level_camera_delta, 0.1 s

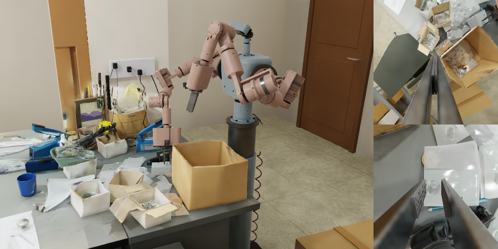R -104 851 1745, 2 93 -36, -100 0 -4, 24. L 14 435 1380, -29 95 -7, 37 18 91, 0. Camera 899, 0 34 94, 100 0 0

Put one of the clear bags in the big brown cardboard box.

R510496506501500500476 L500500500500500500500
